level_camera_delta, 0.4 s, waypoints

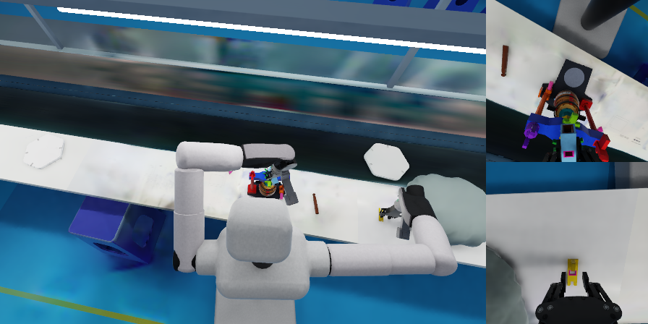R 662 1242 360, 0 100 0, -97 0 23, 27. L 111 1049 484, -6 98 18, -95 1 -31, 24. Camera 1297, -2 88 47, 100 2 0

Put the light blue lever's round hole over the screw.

R500500500500500500499 L500509499500500500476
